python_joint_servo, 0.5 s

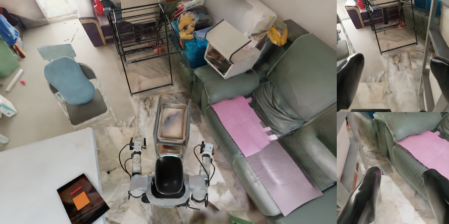R joints 12 -8 -19 -33 11 41 2, 287 -258 819, 91 -22 -35, -24 -97 0, 44. L joints 3 6 6 7 2 -3 -5, 341 207 771, 98 3 -18, 1 -99 -13, 72. Camera -172 5 1941, 53 -1 -84, 0 -100 1
right.servo_j([0.213, -0.143, -0.330, -0.585, 0.194, 0.708, 0.029])
right.gripper.move(0.044)
left.servo_j([0.058, 0.105, 0.105, 0.114, 0.035, -0.047, -0.089])
left.gripper.move(0.072)

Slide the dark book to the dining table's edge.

right.servo_j([0.211, -0.144, -0.331, -0.584, 0.195, 0.711, 0.029])
right.gripper.move(0.045)
left.servo_j([0.120, 0.151, 0.298, -0.035, -0.253, 0.175, -0.205])
